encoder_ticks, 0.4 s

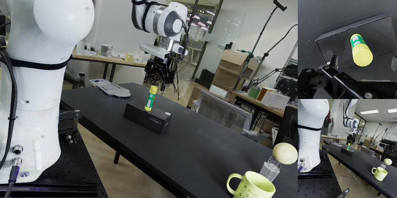R joints 14 12 10 -130 -3 142 13, 492 216 188, 0 1 -100, -22 98 1, 84. Camera -47 -442 430, 59 73 -34, 81 -52 27
2204,2182,2160,571,2016,3665,2197,84

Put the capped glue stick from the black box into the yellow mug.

2204,2191,2158,553,2009,3693,2202,84
